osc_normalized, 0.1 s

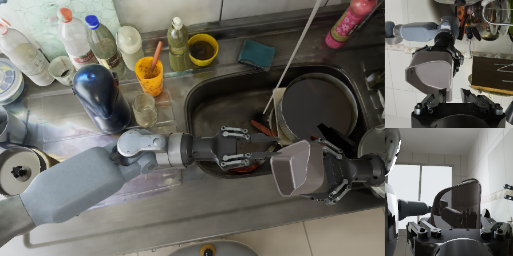R 293 -174 455, 8 97 25, 100 -8 0, 91. L 348 -141 470, -18 -95 24, 98 -19 -2, 28. Camera 195 53 1112, 32 -5 -95, -16 -99 0

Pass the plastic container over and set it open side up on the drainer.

[0.000, 0.000, 0.000, 0.000, 0.000, 0.000, 0.04, -0.004, -0.029, 0.007, 0.000, 0.000, 0.000, 0.45]
